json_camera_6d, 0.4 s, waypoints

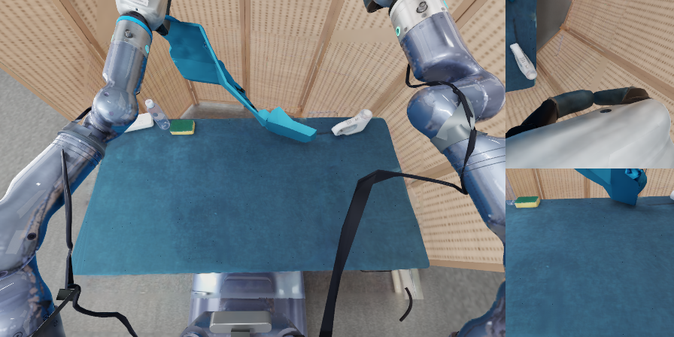R 231 -352 404, 12 -30 94, -25 -93 -27, 0, tips 16 100 107, 1 106 146, -5 80 82, -21 79 76, -36 78 70. L -205 -357 478, 3 -25 97, 11 -96 -25, 8, tips -12 98 115, 6 108 146, 12 75 84, 26 81 77, 40 82 66. Camera 859, 1 -37 -93
{"right": {"position": [0.231, -0.352, 0.404], "rotation": [-0.961, 0.199, 0.191, -0.246, -0.931, -0.268], "gripper": 0.000, "thumb": [0.016, 0.100, 0.107], "index": [0.001, 0.106, 0.146], "middle": [-0.005, 0.080, 0.082], "ring": [-0.021, 0.079, 0.076], "little": [-0.036, 0.078, 0.070]}, "left": {"position": [-0.205, -0.357, 0.478], "rotation": [-0.993, -0.117, 0.006, 0.112, -0.962, -0.250], "gripper": 0.008, "thumb": [-0.012, 0.098, 0.115], "index": [0.006, 0.108, 0.146], "middle": [0.012, 0.075, 0.084], "ring": [0.026, 0.081, 0.077], "little": [0.040, 0.082, 0.066]}}

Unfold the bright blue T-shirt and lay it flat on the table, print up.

{"right": {"position": [0.230, -0.351, 0.405], "rotation": [-0.961, 0.201, 0.191, -0.248, -0.932, -0.265], "gripper": 0.000, "thumb": [0.016, 0.100, 0.107], "index": [0.001, 0.106, 0.146], "middle": [-0.005, 0.080, 0.082], "ring": [-0.021, 0.079, 0.076], "little": [-0.036, 0.078, 0.070]}, "left": {"position": [-0.205, -0.357, 0.478], "rotation": [-0.993, -0.118, 0.005, 0.113, -0.962, -0.248], "gripper": 0.000, "thumb": [-0.012, 0.098, 0.116], "index": [0.006, 0.108, 0.146], "middle": [0.012, 0.075, 0.084], "ring": [0.026, 0.081, 0.077], "little": [0.040, 0.082, 0.066]}}
